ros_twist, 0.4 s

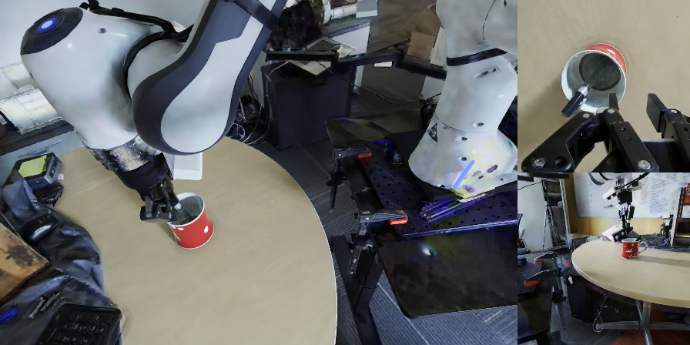R 596 84 161, -1 -14 -99, 1 99 -14, 35. Camera 420 447 579, 0 -71 -71, -99 10 -11

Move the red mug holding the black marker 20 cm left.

finished: true
